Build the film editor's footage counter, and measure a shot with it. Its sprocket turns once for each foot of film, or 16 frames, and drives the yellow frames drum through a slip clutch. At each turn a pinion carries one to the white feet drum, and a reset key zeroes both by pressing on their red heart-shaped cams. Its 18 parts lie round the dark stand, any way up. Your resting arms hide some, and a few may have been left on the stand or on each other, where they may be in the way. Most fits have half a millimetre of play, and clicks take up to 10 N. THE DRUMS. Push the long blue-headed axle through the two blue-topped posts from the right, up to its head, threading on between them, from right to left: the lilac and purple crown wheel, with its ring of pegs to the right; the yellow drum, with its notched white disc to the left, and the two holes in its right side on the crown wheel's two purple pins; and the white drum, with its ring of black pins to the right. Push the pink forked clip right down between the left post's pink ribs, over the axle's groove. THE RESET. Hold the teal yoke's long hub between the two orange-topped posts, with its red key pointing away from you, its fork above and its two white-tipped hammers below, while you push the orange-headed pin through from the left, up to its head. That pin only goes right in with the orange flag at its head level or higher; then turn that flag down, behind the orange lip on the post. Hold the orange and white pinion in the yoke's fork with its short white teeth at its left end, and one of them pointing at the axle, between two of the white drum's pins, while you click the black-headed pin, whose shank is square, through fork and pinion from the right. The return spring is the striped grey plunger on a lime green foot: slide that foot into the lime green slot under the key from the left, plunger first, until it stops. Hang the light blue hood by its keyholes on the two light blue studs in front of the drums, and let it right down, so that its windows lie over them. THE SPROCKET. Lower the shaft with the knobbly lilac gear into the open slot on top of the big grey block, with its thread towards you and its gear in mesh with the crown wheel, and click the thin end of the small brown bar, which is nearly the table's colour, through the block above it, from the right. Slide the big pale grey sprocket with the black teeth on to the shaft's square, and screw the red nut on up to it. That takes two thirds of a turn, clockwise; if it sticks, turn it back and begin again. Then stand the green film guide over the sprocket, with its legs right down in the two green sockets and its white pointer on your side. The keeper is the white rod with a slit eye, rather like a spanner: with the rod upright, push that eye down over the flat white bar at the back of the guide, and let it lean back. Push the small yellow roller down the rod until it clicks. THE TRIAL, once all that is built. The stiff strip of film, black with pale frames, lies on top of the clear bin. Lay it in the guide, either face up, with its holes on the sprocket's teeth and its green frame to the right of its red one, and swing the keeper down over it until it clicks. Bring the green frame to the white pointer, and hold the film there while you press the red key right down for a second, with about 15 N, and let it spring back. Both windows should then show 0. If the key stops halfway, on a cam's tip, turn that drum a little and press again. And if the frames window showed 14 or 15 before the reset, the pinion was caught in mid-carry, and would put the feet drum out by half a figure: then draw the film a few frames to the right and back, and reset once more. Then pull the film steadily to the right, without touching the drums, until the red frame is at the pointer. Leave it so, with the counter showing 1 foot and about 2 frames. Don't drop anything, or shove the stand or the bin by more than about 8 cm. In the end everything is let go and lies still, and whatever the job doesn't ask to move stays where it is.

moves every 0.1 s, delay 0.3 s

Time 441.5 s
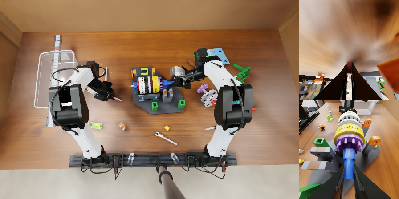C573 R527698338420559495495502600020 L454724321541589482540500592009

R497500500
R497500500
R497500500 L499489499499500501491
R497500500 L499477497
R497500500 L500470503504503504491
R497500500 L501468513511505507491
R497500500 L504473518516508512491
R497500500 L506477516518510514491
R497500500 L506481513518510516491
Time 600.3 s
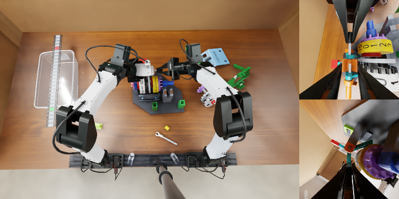C573 R514690350416551517507541409014 L495690351554575537508539409037

R490500497
R490499497501499501490
R489499497
R489499496
R489499496
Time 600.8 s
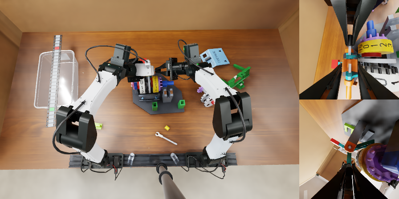C573 R512690350416551517507542410014 L495690352554575538508540409037

R490499496
R491499496
R492499496
R492499496
R492499496
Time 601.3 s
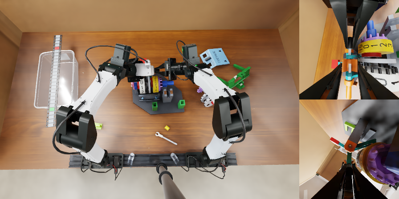C573 R511690349416551518506542410014 L495690352554575538508540409037

R493499496500497501490
R494499497
R495499497
R495499497
R495499497
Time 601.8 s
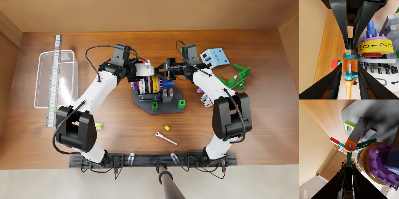C573 R510690349416551518506543410014 L495690351554575537508540409037

R496499498
R497499498
R497499498
R497499498
R497499499
R497498499
R497498499
R497498499
R497498499
R497498499
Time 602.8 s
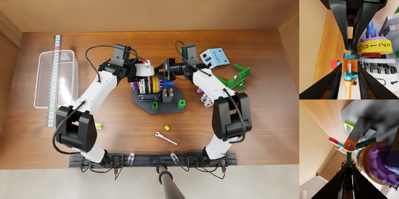C573 R510690349416551518507542410014 L496690351555575537508539408037

R497499499
R498499499
R498499499
R499499499
hold
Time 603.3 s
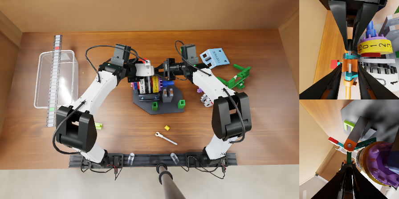C573 R510690349416551517507542410014 L496690351555575537508539408037

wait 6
R497498499
R495498499
R493498498
R491498497501499501490
R489498496
R488498495500499502490
R489497493499498502490
R490497492499498503490
R490496491499497503490
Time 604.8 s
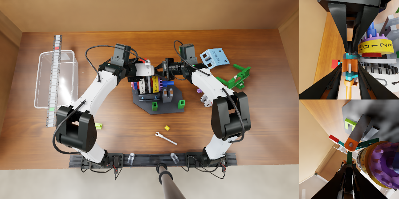C573 R508689349415550517508544411014 L496690352555575538508540409037

R488496490498497503490
R489496490498497503490
R489496490498497503490
R489496490499497503490
R489496490499497503490
R489496490499497503490
R489496490499497503490
R489496490499497503490
R489496490499497503490
R489496490499497503490
R489496490499497503490
R489496490499497503490
R489496490499497503490
R489496490499497503490
R489496490499497503490
R489496490499497503490
R493498493497498502490 L501500499499499500514
R497499496495499501490 L501500499499499500509
R499499498495500501490 L500500500500499500507
R500498504496501501490
R500498504497501501490
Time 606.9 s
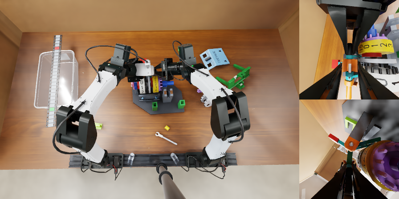C573 R507690349415550516508543410014 L496690352554575538508540409042

R500498504
R500498503 L494493495499500500500
R500498503 L490488491
R500498503 L491486492
R500498503 L490481492
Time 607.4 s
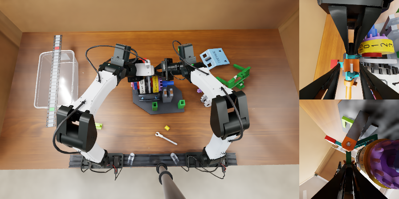C573 R507690349415550514509540409014 L495690351554575537509539408045

R500498503 L489480493
R500498503 L490478495504501499500
R500498503 L493478497505502499500
R500498503501502501490 L496480498505502499500
R500497504503502501490 L498482499505502499500
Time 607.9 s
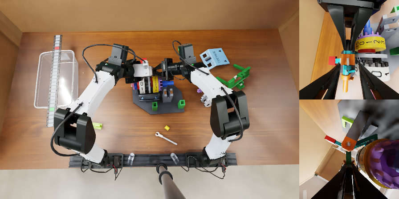C573 R507690349415550514509540409014 L492689349553578535510535407045

R500498502503502501490 L499482500505502498500
R499500500503501501490 L498482500505502498500
R499500498503501501490 L499482500505502498500
R499500497503501500490 L499482499505502498500
R499501497504502500490 L500485499504502498500
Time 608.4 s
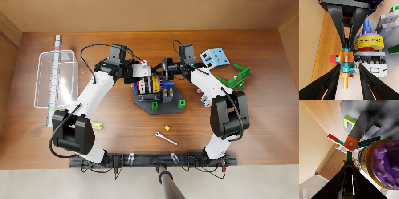C573 R507689349414549515508542410014 L491688348553578535509535407045

R499501497504502499490 L500491499
R499501496504502498490 L500497500
R499501496504503498490
R499501496505503498490
R499501496505503498490
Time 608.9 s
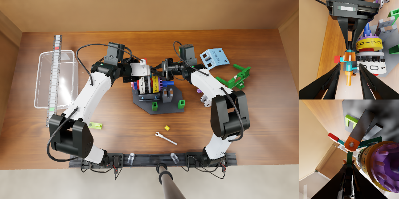C573 R507690349413546516508545411014 L491683348555575537509539408045

R499501496505503497490
R499501496505503497490
R499501496505503497490
R499501496505503497490
R499501496506503497490
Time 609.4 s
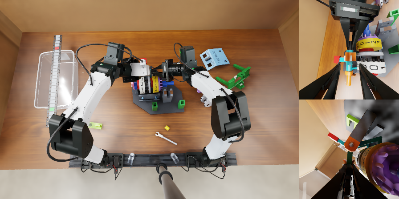C573 R507690349412544517508549413014 L491683348555575537508539408045

R499501496506503497490
R499501496506504497490 L500502500
R499501497506504497490
R500502496505504496490
R500503496504504496490
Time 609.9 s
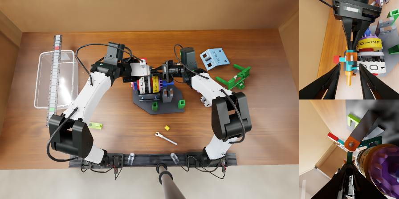C573 R507690348412542519507554416014 L491683348555575537508539408045

R499502497504504496490 L500502500
R500502498503504496490
R500502498503504496490
R499502498503504496490
R500502498503504496490
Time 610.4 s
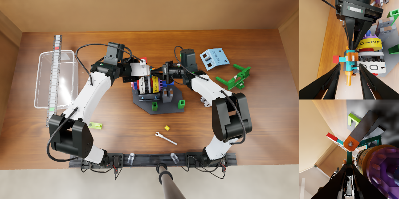C573 R507690348411542520507556417014 L491683348555575537508539408045

R500502498503504496490
R500502498503504496490
R499502498503504496490
R499502498503504496490
R500502498502504496490
R500502498502504496490
R500501498503504496490
R499501498503504496490
R499502498502504496514 L490502488497500507487
R499502498502504496509 L481502476494500513487
R500502499502504496506 L482497481497500512493
R503506501501506495500 L479484483502500512500
R510514508500509494500 L476477479503501514500
R521518517499513492500 L473476475503501516500
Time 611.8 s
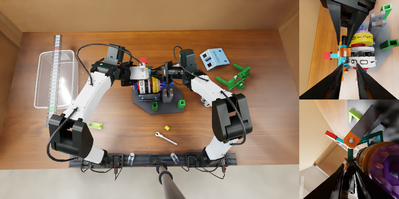C573 R504687345409539517510558419023 L487688341547584528505529404032

R527517520497512493500 L471477476504502517500
R530513518496509495500 L470482474504502518500
R529511516496507496500 L472485477504502517500
R528505514499506495500 L470489475503501518500
R529501514502506494500 L468496471501501519500
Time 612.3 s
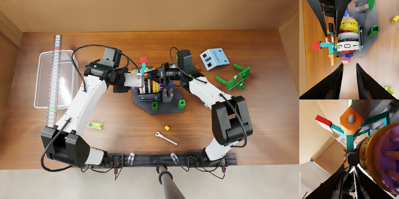C573 R503686343408537514512558419023 L478684331533592523499524403031

R529499515505507494500 L471500472500501518500
R527500521510507491500 L471508469498501518500
R525500524514506489500 L470514467497502519500
R523499526516506488500 L471516467497502519500
R521502531519506486500 L471517467498502519500
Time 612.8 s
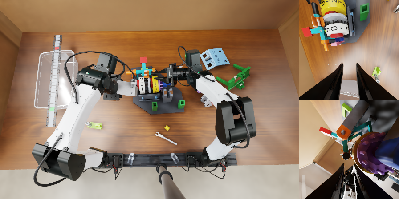C573 R511687342408539512511553416022 L467681321513597522494523403031

R519504534521506484500 L471520467497502519500
R518505536522505483500 L470523466496501519500
R519509537521505482500 L470525467496501519500
R520513537520504481500 L471526467497501518500
R521518537518504480500 L471526468497501518500
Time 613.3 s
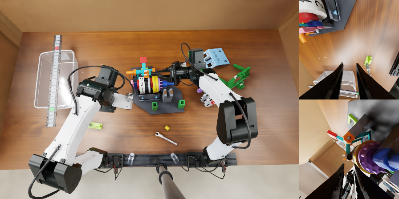C573 R515687345411543516517563424022 L456687309494598517489516402031

R519518532514505483500 L479517479499501513500
R521519532515505482500 L480518480499501513500
R522519534516504481500 L479522478499501513500
R522518534515504481500 L480522476498500512500
R524520535516502479500 L482520478498500511500
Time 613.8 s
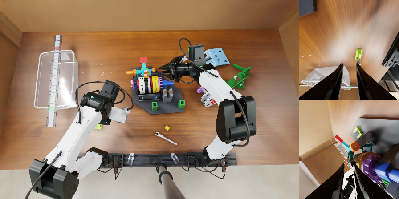C573 R517687350416550522528573438022 L447697297475596510486507401031

R526521536518501476500 L485519479498500510500
R528522538520499474500 L488513484499501508500
R530523538521498472500 L492507491501500506500
R531523537521497472500 L495502496502500504500
R532523536521496471500 L496502496502500503500
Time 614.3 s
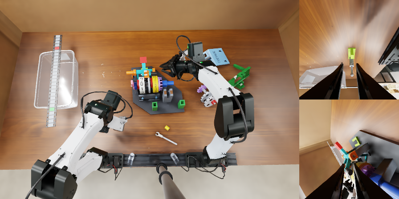C573 R519690355423559526543577452022 L441705289465593505484500401031

R534522535519495471500 L496502496
R535522534518494470500 L496502495
R536521534518494470500 L497502497
R536521532518493470500 L498501498
R537520531516492469500
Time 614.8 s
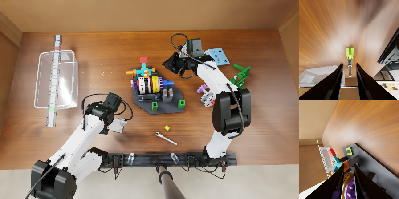C573 R524694362436571531567571477022 L440706288462592506484500401031

R538520530515492469500
R538519530515491469500
R539519528514490469500
R540519526512490469500
R541518525511489469500
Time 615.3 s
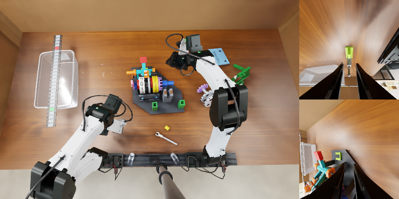C573 R529697368450579535585553501022 L440706287461592507484501401031

R541517525510489469500
R541516524510488469500
R541515523509488469500
R542515522508487468500
R543514521507487468500
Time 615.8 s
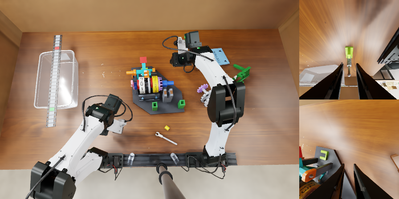C573 R533700371463586536593531522022 L440706287461592507484501401031

R543514520506487469500
R543513519505486469500
R543512518504486469500
R543511517503486469500
R544510516503485469500
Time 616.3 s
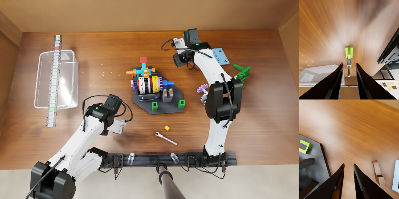C573 R539703374478591536590504544022 L440706287461592507484501401031

R544509516502485469500
R544509515501485469500
R544508514500485470500
R544508513499485470500
R544506512498485470500
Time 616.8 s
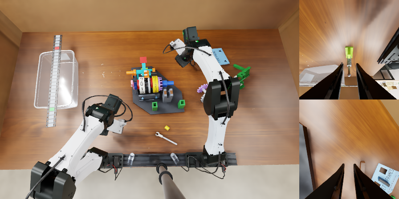C573 R545704376494594535572480566022 L440706287461592507484501401031

R544505512497485470500
R538505511498490475500
R537505511498491477500
R537504509498492478500
R537504509497492478500
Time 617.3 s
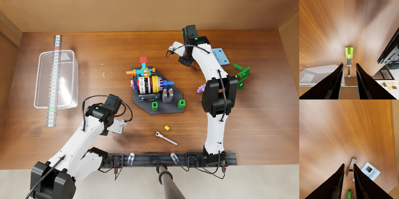C573 R550706377508594532548468582022 L440706287461592507484501401031

R537504508497492478500
R536504509497492478500
R536503508496492478500
R534503508497495480500
R530503508499498483500
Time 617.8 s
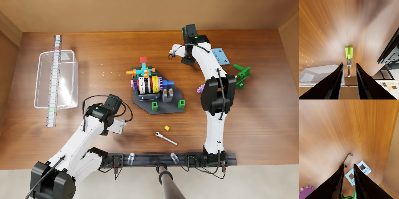C573 R554706378515594531532465588022 L440706287461592507484501401031

R528503507500501486500
R526503506500503488500
R525504506500504489500
R525504506500504489500
R523503504500504490500
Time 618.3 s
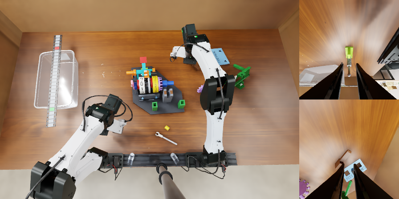C573 R556706378521593530520465592022 L440706287461592507484501401031

R517500503501503492500
R511497502501502494500
R505497501501501496500
R502498501
hold
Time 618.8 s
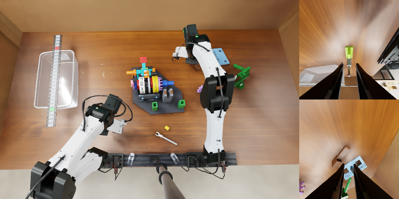C573 R561707379529591529520464591022 L440706287461592507484501401031

hold
hold
R498501500
hold
hold
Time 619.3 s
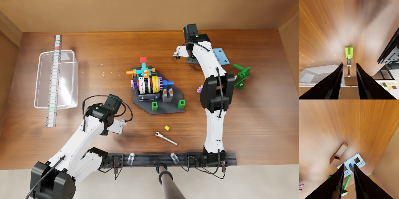C573 R562707380532590530520463591022 L440706287461592507484501401031

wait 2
R504500500497494495500
R509499500494489490500
R513498500491485486500
R516497500490483483500
R517495501489482482500
R518494500489482482500
R514495501492486486500
R512496500492488487500
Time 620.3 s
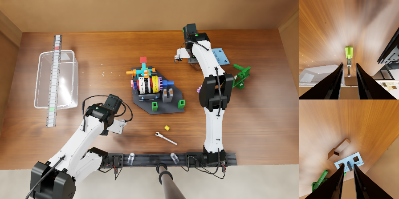C573 R565707379538589527502470595022 L440706287461592507484501401031

R512496500492489488500
R512496500492489488500
R512496500492489488500
R512495500492489488500
R510496500493491490500
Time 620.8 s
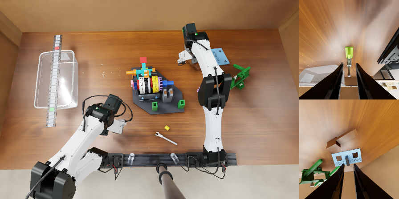C573 R569706379547585524482482597022 L440706287461592507484501401031

R509497500494493492500
R507498500496496494500
R505498500498498496500
R504499500499499497500
R504499500
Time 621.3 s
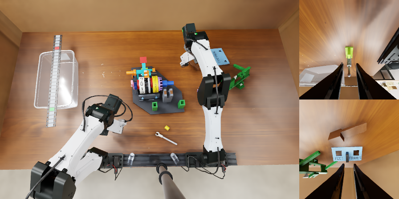C573 R572705379553581523469493595022 L440706287461592507484501401031

R504499499
R503499499
R502500499
R502500499
hold
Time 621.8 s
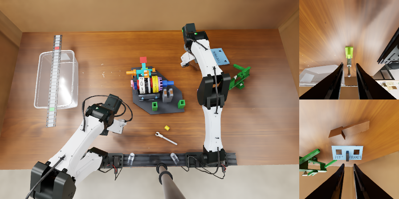C573 R572705379555581523468495595022 L440706287461592507484501401031

hold
R501501499499500500508 L497509504
R501501499499500500508 L493517508502501500500
R506507503 L489523504
R512514506501500500500 L486524498497500502500
R516521506 L487520496496500502500
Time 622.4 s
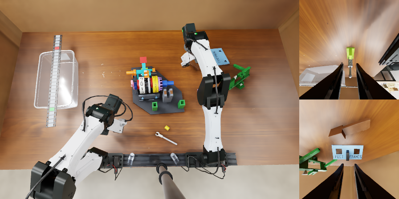C573 R572705379555580523468495594029 L440708290462592511484505401031

R516524502498500499500 L488515496496500502500
R512520500497500499500 L490511497496500502500
R507518500 L492509496496500502500
R506517500 L493508496497500502500
R506516499 L493507496497499502500
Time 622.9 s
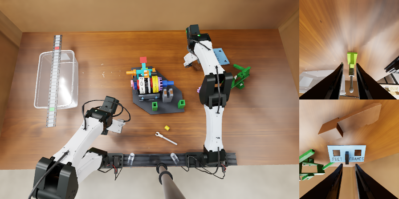C573 R578709381556579524469494595029 L437715290462592510484504401031

R506515499 L493506497497499502500
R505515498497500500500 L494504497498499501500
R505515498497500500500 L494502498
R504514498 L495501498
R503511499 L496501499
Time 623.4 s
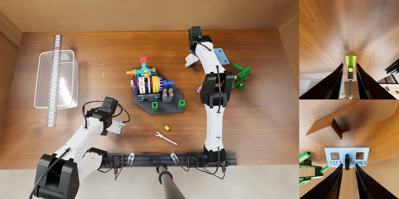C573 R580713382556579524468494595029 L436718289462592509484502401031

R502509499 L496501499
R500508499 L497501499
R500508498 L498500500
R500508498
R500507498
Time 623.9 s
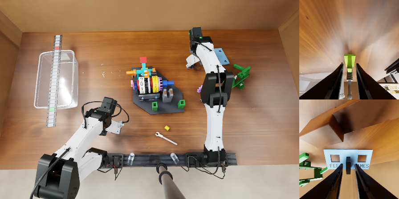C573 R582715382556579523468496595029 L435718289462592508484502401031

R499504499
R499502500
hold
hold
R499501500500500501471 L499500501500500501469
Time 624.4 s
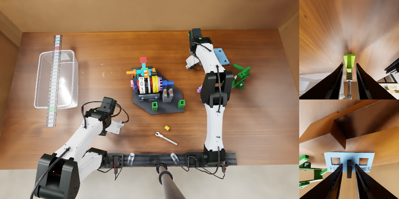C573 R582717381557580522468497595029 L435718288462592507484501401031

R499501500500500501470 L500500501500500501469
R500500500500500501491 L500499501500500500491
R500500500500500501491 L500499501500500500491
R500500500500500501491 L501499501500500500491
hold
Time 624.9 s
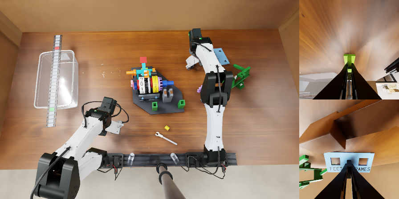C573 R582717381556580522468497595010 L434718288461592507484500401010

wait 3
R500489497499501500491 L500488498
R501477495498501499491 L500477496498499500491
R497462493501503498491 L503469507505495497491
R492450496507505497491 L507466522513490495491
R488441497513508495491 L508472525515487493491
R485431497517509493491 L508479522514485492491
R482421496520509491491 L508483519513485492491
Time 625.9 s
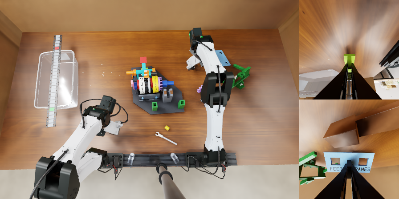C573 R582714377556582515469503595010 L434712288460592504485498401010

R486426502520506493491 L507488513509489494491
R492435507520505494491 L505492508506492495491
R494434501519505493491 L504491509507491495491
R491430494519506492491 L505487514509489493491
R486421489520507492491 L506483518511487492491
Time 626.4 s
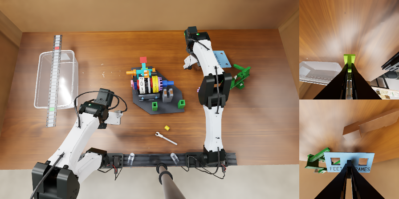C573 R577705373560579514477501597010 L436706295465593512500512401010

R488430492518505493491 L506487513508490494491
R493444498517503494491 L505492507505493495491
R493443497518504494491 L505491509506492495491
R491435489519505494491 L505486515508489493491
R486426486522505494491 L506482518510487492491
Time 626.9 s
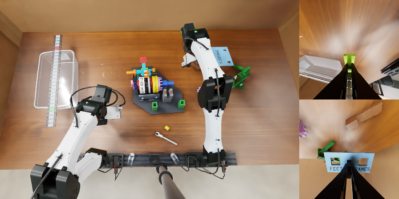C573 R574694370564575517483493598010 L437702299468593516511520403010

R482420488527506495491 L506480521511485490491
R482421490530506496491 L507478521512483489491
R487434494527506497491 L506482518510485491491
R487433491529506499491 L506480519511484490491
R486430488531507500491 L506478521512482488491
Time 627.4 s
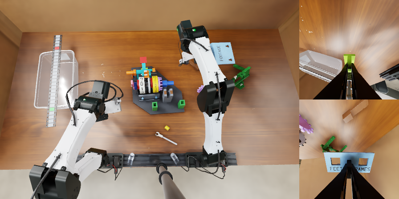C573 R569681367567570524487479597010 L438697304472594521525528407010

R482424484533507502491 L506473525514480487491
R480422482535507504491 L507471526514480486491
R481426479534507506491 L507471526514479485491
R482429477533508508491 L507471526514479484491
R482434474532507510491 L506470526514479484491
